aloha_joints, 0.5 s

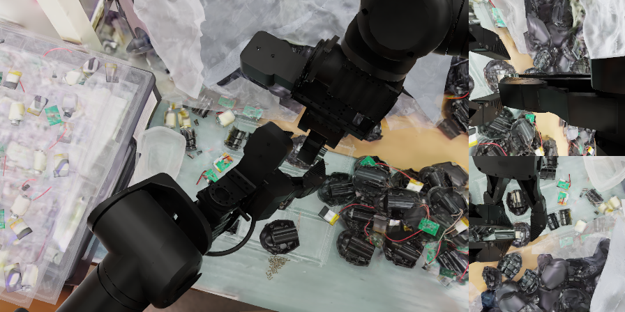R joints -94 -29 104 -92 -125 70 -32, 400 -90 68, 0 0 -100, 82 -58 0, 20. L joints -9 21 -39 -122 22 60 3, 406 -79 20, 53 -55 -64, -72 -69 0, 61. Camera 175 44 750, 30 -1 -95, -4 -100 0
[-0.162, 0.366, -0.684, -2.123, 0.390, 1.046, 0.054, 0.57, -1.637, -0.502, 1.820, -1.612, -2.174, 1.219, -0.551, 0.19]

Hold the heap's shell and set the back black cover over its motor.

[-0.161, 0.366, -0.684, -2.123, 0.390, 1.046, 0.054, 0.51, -1.644, -0.473, 1.860, -1.586, -2.141, 1.189, -0.502, 0.00]
